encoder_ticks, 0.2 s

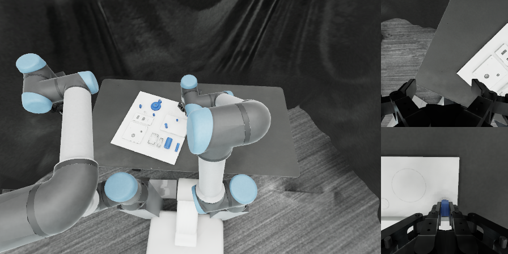R joints -168 -74 120 -136 -90 29, 450 -18 44, 0 0 -100, -30 -95 0, 11. L joints -161 -104 112 -98 -90 -6, 321 501 274, 0 0 -100, 42 -91 0, 85. Camera -164 -27 1056, 46 0 -89, 2 -100 1
135,1204,3417,497,1024,2383,11,214,863,3328,930,1024,1977,85

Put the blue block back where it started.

134,1210,3420,487,1026,2382,0,214,863,3328,930,1024,1977,85
